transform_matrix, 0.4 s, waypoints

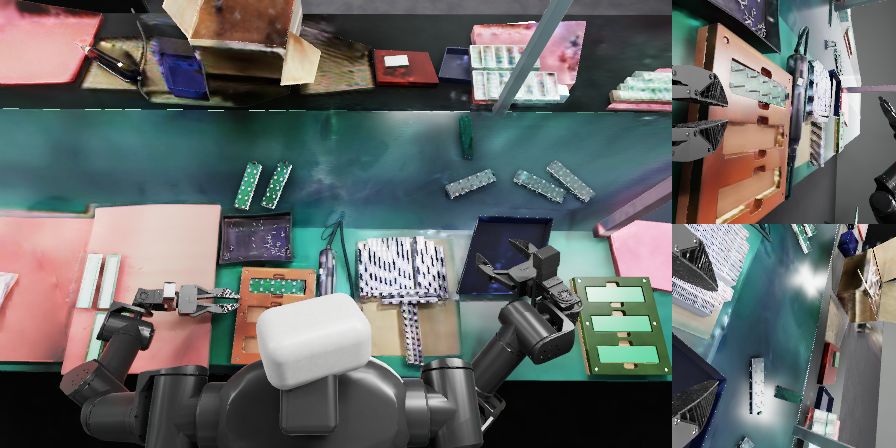R 381 -446 237, 77 31 -56, 37 -93 -1, 92. L 283 253 52, 3 -94 -34, -100 -4 1, 13. Camera 38 -44 1337, 35 0 -94, -2 -100 -1
right matrix: 0.526 0.370 0.766 0.381 0.199 -0.929 0.313 -0.446 0.827 -0.012 -0.562 0.237; gripper: 0.092
left matrix: 0.023 -0.999 0.032 0.283 -0.339 -0.038 -0.940 0.253 0.940 0.011 -0.340 0.052; gripper: 0.013

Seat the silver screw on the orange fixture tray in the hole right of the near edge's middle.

left matrix: 0.012 -0.998 0.055 0.291 -0.242 -0.056 -0.969 0.257 0.970 -0.002 -0.242 0.052
